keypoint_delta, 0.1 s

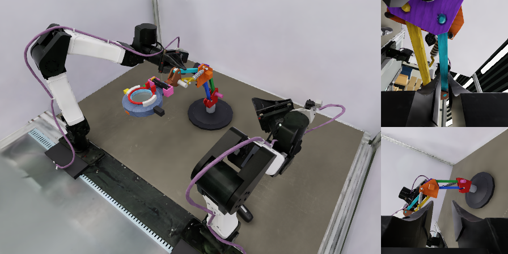R 211 531 595, -6 -2 100, 38 92 4, 34. L -27 476 701, 86 8 -50, 27 -91 32, 11. Camera 776, 0 73 68, 100 1 0

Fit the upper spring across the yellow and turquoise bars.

R535504482501494499518495500 L500500500497510496503490504
